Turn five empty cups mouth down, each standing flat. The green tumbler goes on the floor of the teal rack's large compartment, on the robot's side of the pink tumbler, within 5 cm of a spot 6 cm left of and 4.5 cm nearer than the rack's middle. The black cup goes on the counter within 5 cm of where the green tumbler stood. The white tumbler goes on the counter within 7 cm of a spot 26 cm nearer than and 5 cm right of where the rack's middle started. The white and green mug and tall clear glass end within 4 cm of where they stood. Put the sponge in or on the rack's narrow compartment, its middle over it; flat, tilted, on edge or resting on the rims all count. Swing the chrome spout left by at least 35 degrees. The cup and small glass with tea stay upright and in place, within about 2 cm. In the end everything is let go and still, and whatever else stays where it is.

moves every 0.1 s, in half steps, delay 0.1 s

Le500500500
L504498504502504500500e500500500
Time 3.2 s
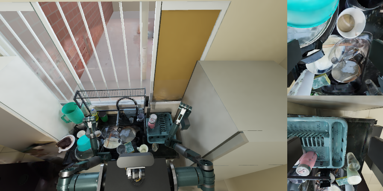C550 R591768381498600500508501400080e555755334 L380792369499600503494497600080e408776309

L508498508502514500500e498500500
L511498511502522500500e496500500
L515496513504528498500e494502500
L519496515506534498500e494502500
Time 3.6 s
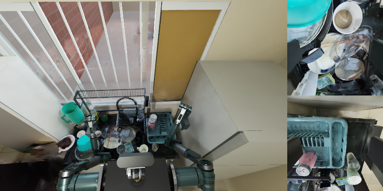C550 R592768381498600500508501400080e555755334 L382791371499600505508496600080e407776309

L523496517506538500500e492502500
L529496518504544502500e490502499
L531496518506550502500e490502501
L535496518506556500500e490502499
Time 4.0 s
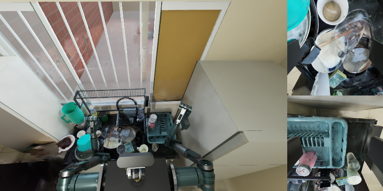C550 R592768381498600500508501400080e555755334 L388790375501600508540492591080e405776309

L541496518506558500500e488502501
L543496517508562502500e486502499
L547498513508566502500e486502499
L552498509506568502500e486502501
